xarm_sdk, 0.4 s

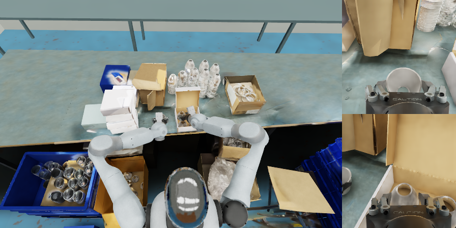R 704 -67 40, 66 26 -70, 36 -93 0, 60. L 681 96 44, 74 -1 -67, 0 -100 1, 75. Camera -90 46 1227, 56 -2 -83, -5 -100 -1
right.set_servo_cartesian([703.7, -66.9, 40.3, 179.8, -45.5, 21.5])
right.set_gripper_position(502)
left.set_servo_cartesian([680.9, 96.3, 44.0, 179.4, -47.8, 0.3])
left.set_gripper_position(627)

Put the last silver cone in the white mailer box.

right.set_servo_cartesian([702.5, -68.5, 72.7, 179.8, -45.3, 21.5])
right.set_gripper_position(494)
left.set_servo_cartesian([681.1, 96.4, 51.4, 179.5, -47.8, 0.3])
left.set_gripper_position(588)
